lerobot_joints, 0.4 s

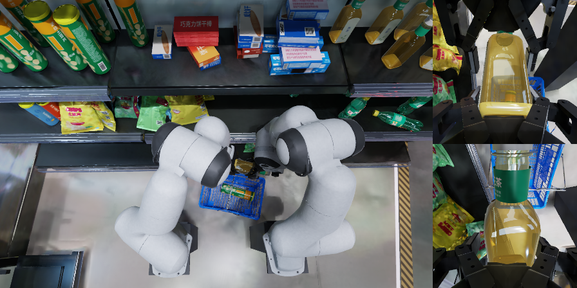R joints 5 29 9 -147 112 157 -40, 342 -119 -60, 11 47 -88, -97 23 0, 71. L joints -36 35 3 -134 -96 141 115, 346 -70 -55, -14 -63 -76, -98 20 2, 56. Camera 0 45 1150, 36 0 -93, -1 -100 0
{"right_j1.pos": 5.5, "right_j2.pos": 28.7, "right_j3.pos": 9.2, "right_j4.pos": -147.1, "right_j5.pos": 112.4, "right_j6.pos": 157.4, "right_j7.pos": -40.5, "right_grip.pos": 84, "left_j1.pos": -35.6, "left_j2.pos": 35.0, "left_j3.pos": 3.0, "left_j4.pos": -133.7, "left_j5.pos": -96.2, "left_j6.pos": 141.0, "left_j7.pos": 115.3, "left_grip.pos": 66}

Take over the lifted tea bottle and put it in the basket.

{"right_j1.pos": 5.6, "right_j2.pos": 29.5, "right_j3.pos": 8.7, "right_j4.pos": -147.1, "right_j5.pos": 112.2, "right_j6.pos": 157.3, "right_j7.pos": -40.7, "right_grip.pos": 100, "left_j1.pos": -35.5, "left_j2.pos": 35.2, "left_j3.pos": 3.3, "left_j4.pos": -133.4, "left_j5.pos": -95.3, "left_j6.pos": 140.6, "left_j7.pos": 116.3, "left_grip.pos": 24}
